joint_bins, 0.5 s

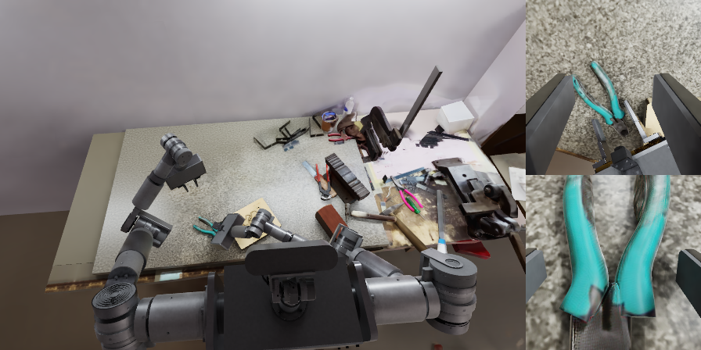R joints 138 -113 -147 -53 30 52 -1, 399 257 18, 35 62 -71, 86 -50 -1, 63. L joints -138 -80 129 -97 -43 125 -79, 522 322 210, 0 -1 -100, 46 -89 1, 37. Camera -95 45 1246, 53 -2 -85, -7 -100 -2

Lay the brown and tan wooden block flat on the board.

130 134 135 100 123 158 139 254 128 128 128 128 128 128 128 113
